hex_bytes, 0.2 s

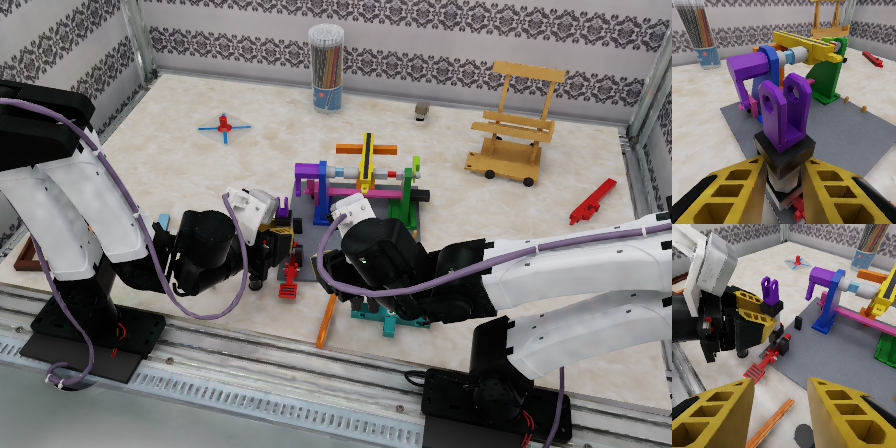R -3 611 563, -48 42 77, 85 0 53, 37. L -93 661 659, 62 25 74, 77 1 -64, 23. Camera 755, 0 70 71, 100 1 0

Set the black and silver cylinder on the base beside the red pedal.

80080080080080080099A80581C811800800800FFF
